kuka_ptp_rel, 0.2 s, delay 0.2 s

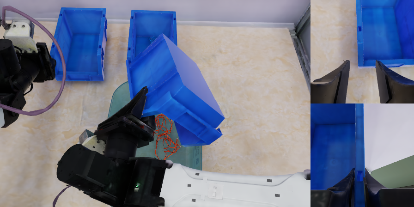R joints 76 101 74 -10 82 -97, 258 13 291, 99 -13 -10, 16 68 71, 11. L joints 0 90 47 22 2 -2, 456 294 143, 93 -5 -36, -3 -100 5, 40. Camera -3 4 725, 49 -3 -87, 0 -100 3

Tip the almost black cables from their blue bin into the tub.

R: PTP_REL {A1 0.23, A2 1.24, A3 0.35, A4 1.41, A5 0.18, A6 -1.90}
R: GRIP(0.0)
L: GRIP(39.7)
